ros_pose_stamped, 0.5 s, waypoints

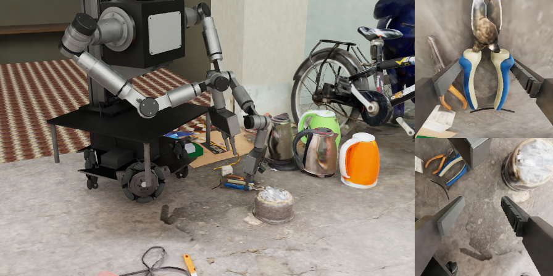R 434 52 235, 15 21 -97, 82 -57 1, 47. L 446 208 19, -20 -1 -98, 8 -100 -1, 61. Base. Camera 1184 -1517 919, -45 82 -34, 88 48 0
right_pose: {position: {x: 0.4337, y: 0.0521, z: 0.2351}, orientation: {x: -0.877, y: -0.462, z: -0.118, w: 0.059}}
right_gripper: {position: 0.0470}
left_pose: {position: {x: 0.4461, y: 0.2076, z: 0.0194}, orientation: {x: 0.994, y: 0.039, z: -0.100, w: 0.001}}
left_gripper: {position: 0.0613}
base: {forward: 0.0000, left: 0.0000, turn_left: 0.000}

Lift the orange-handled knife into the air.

right_pose: {position: {x: 0.4335, y: 0.0522, z: 0.2350}, orientation: {x: -0.877, y: -0.463, z: -0.118, w: 0.059}}
right_gripper: {position: 0.0467}
left_pose: {position: {x: 0.4475, y: 0.2071, z: 0.0187}, orientation: {x: 0.994, y: 0.039, z: -0.101, w: 0.001}}
left_gripper: {position: 0.0761}
